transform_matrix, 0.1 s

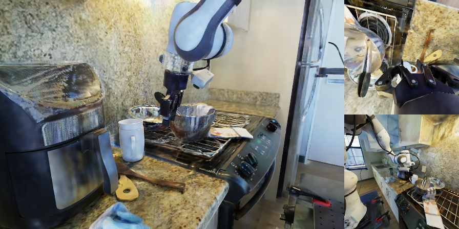R 585 -13 141, 21 -5 -98, -19 98 -9, 46. Camera 220 542 335, 52 -82 -25, -84 -54 0
matrix: -0.959 -0.188 0.212 0.585 -0.202 0.978 -0.047 -0.013 -0.199 -0.088 -0.976 0.141; gripper: 0.046

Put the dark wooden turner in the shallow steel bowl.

matrix: -0.967 -0.155 0.202 0.559 -0.174 0.982 -0.079 0.014 -0.186 -0.111 -0.976 0.120
